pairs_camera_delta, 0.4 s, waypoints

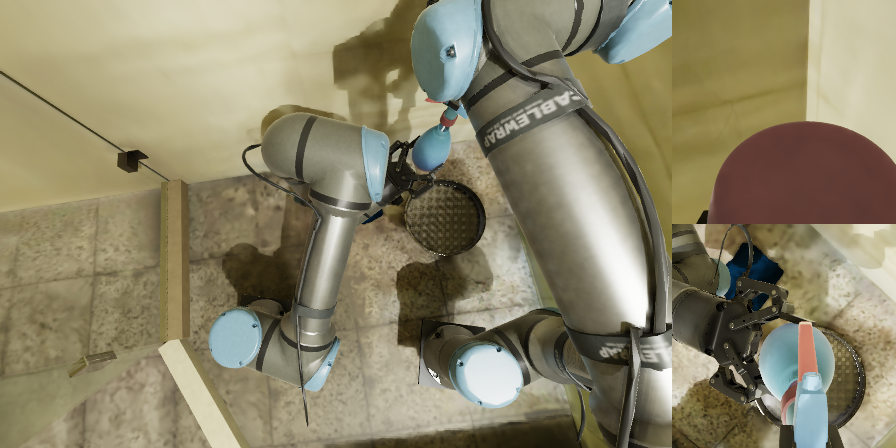R 218 -222 547, 3 25 97, 64 -75 17, 15. L 229 -175 734, 74 -59 -33, -54 -81 23, 81. Camera 1059, -6 -25 -97

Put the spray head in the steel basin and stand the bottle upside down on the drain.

R: position x=-2 y=-13 z=-48 rotation rx=-0.3 ry=+0.3 rz=+0.4 grip=-15 | L: position x=+2 y=+12 z=+49 rotation rx=-0.1 ry=+0.1 rz=+0.0 grip=-39
